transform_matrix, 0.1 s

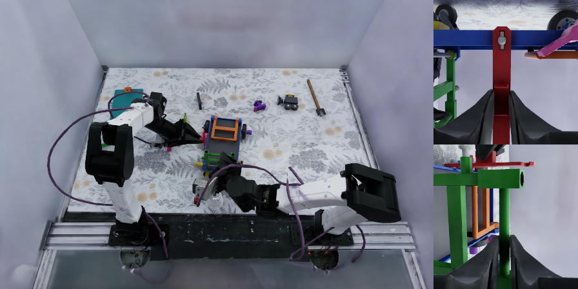R 206 26 167, 80 55 -23, 29 -3 96, 9. L 307 111 109, -8 -71 -70, 99 -12 1, 11. Camera -194 36 937, 50 1 -86, 0 -100 -1
right matrix: -0.520 0.294 0.802 0.206 0.834 -0.030 0.551 0.026 0.187 0.955 -0.229 0.167; gripper: 0.009
left matrix: 0.087 0.993 -0.079 0.307 0.699 -0.118 -0.706 0.111 -0.710 0.006 -0.704 0.109; gripper: 0.011

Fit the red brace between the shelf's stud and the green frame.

right matrix: -0.511 0.332 0.793 0.209 0.834 -0.034 0.551 0.026 0.210 0.943 -0.259 0.167; gripper: 0.000
left matrix: 0.196 0.981 0.017 0.302 0.689 -0.125 -0.714 0.113 -0.698 0.151 -0.700 0.109; gripper: 0.000
